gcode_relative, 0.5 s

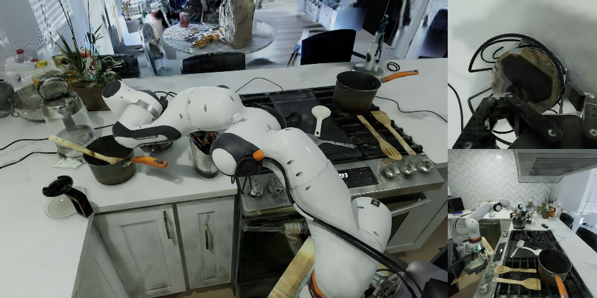R 789 -57 33, 10 -40 -91, -56 73 -39, 71. Camera 0 452 769, 49 -58 -65, -77 -64 0

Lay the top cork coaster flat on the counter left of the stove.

G91 G1 X-2.0 Y3.0 Z16.3 A0.1 B0.0 C0.1 S18.6
